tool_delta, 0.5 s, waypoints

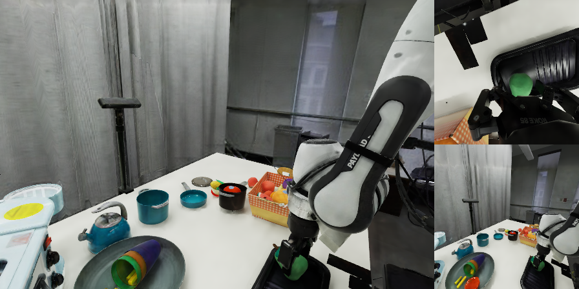R 231 454 455, 1 100 1, -77 1 -64, 88. Camera 488, 1 27 96, 100 -5 0

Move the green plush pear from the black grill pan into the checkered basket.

R496505500499501503437
